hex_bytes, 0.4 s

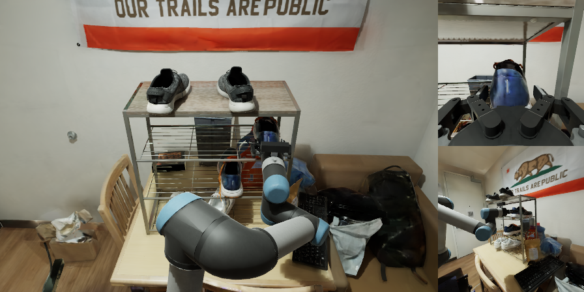R 190 592 957, 7 0 100, 100 0 -7, 85. Camera 1090, 0 54 84, 100 0 0

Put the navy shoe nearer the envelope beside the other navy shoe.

7FA8058878008008000C1
